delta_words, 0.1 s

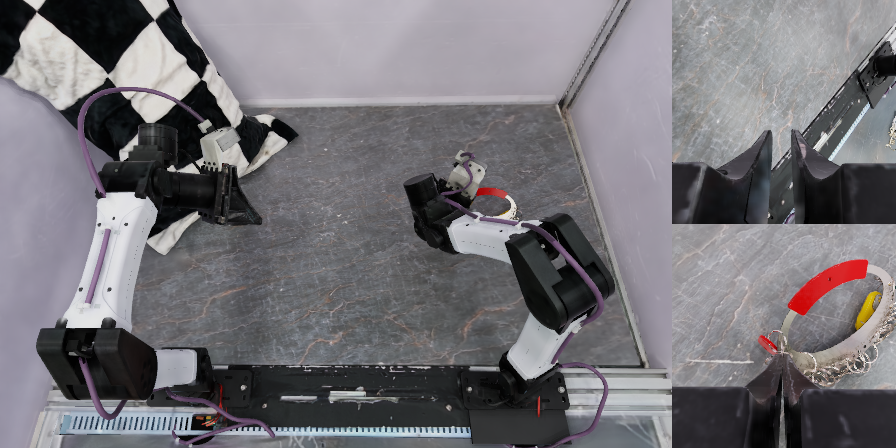R 251 889 553, 56 40 72, 80 -2 -61, 1. L -168 707 417, 77 58 28, 63 -58 -52, 13. Camera 963, -3 87 49, 100 3 0

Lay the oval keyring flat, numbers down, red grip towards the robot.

R left 7 down 17 near 6 tipaway 2 cw 1 tipright 2 close 1 L right 0 close 1
